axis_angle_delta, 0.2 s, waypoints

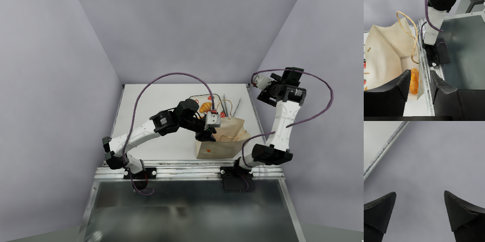R 334 -462 395, 70 -25 -67, 57 -38 73, 86. L 91 -104 385, -17 -92 -36, -99 17 3, 32. Camera -172 46 972, 50 -1 -86, -1 -100 0

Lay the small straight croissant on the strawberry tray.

right position: 0.0 0.0 0.0; rotation: 0.20 -0.88 -0.44 0.1; gripper: 8.7
left position: 0.0 0.0 0.5; rotation: -0.86 -0.51 -0.08 1.3; gripper: 3.1
